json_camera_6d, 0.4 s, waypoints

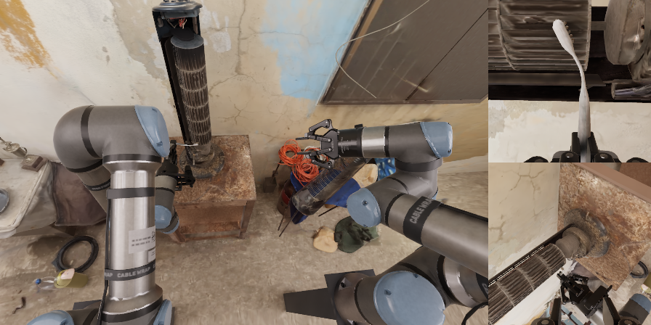R 169 -50 645, -77 0 64, 12 98 15, 40. L -275 -74 845, -3 -81 58, -7 58 81, 9. Camera 1303, 7 -54 -84
{"right": {"position": [0.169, -0.050, 0.645], "rotation": [0.626, -0.194, 0.755, 0.121, 0.981, 0.151], "gripper": 0.040}, "left": {"position": [-0.275, -0.074, 0.845], "rotation": [0.997, 0.014, 0.076, -0.070, 0.583, 0.810], "gripper": 0.009}}

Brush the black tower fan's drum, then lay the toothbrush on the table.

{"right": {"position": [0.169, -0.050, 0.646], "rotation": [0.626, -0.194, 0.755, 0.121, 0.981, 0.152], "gripper": 0.040}, "left": {"position": [-0.276, -0.071, 0.848], "rotation": [0.997, 0.012, 0.075, -0.068, 0.583, 0.809], "gripper": 0.000}}
